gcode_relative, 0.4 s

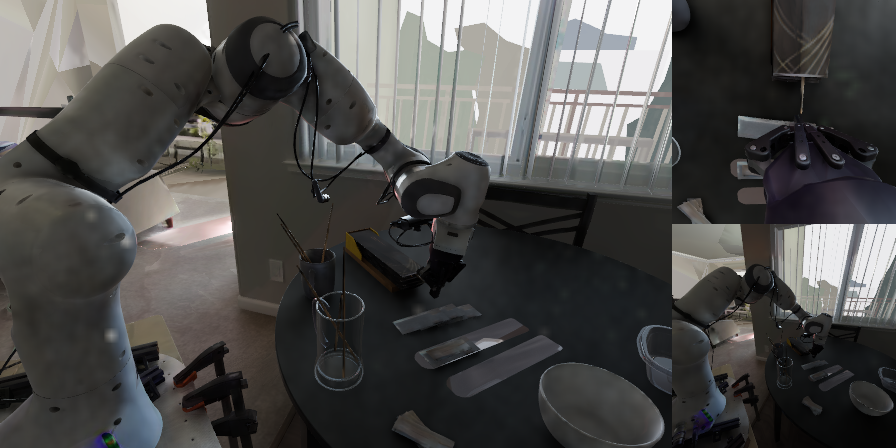R 691 20 48, 3 17 -99, 99 -12 0, 0. Camera 52 -504 562, 51 76 -39, 83 -56 1

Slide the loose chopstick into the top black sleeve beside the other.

G91 G1 X0.5 Y0.0 Z0.1 A0.0 B0.0 C0.0 S0.0
